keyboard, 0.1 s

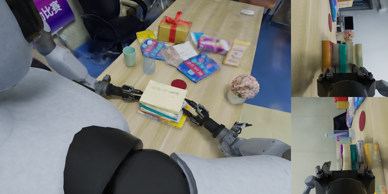R 181 619 429, -66 1 75, 1 100 -1, 72. L -8 655 506, 98 4 -19, 4 -100 -1, 38. Camera 719, 0 79 61, 100 0 0

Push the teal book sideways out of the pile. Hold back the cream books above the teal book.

R> a3 w1 x1 L> x1
